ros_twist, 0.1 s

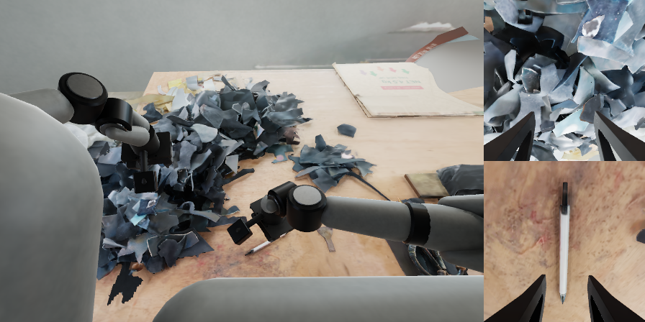R 362 -15 52, 0 0 -100, 87 49 0, 35. L 476 270 192, 26 7 -96, -17 98 3, 52. Base. Camera 64 58 628, 70 -1 -72, -1 -100 0

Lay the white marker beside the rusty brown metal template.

right_twist: {linear: {x: -0.037, y: -0.011, z: -0.026}, angular: {x: -0.06, y: 0.09, z: 0.05}}
right_gripper: {position: 0.036}
left_twist: {linear: {x: 0.000, y: 0.000, z: 0.000}, angular: {x: 0.00, y: 0.00, z: 0.00}}
left_gripper: {position: 0.053}
cmd_vel: {linear: {x: 0.000, y: 0.000}, angular: {z: 0.00}}
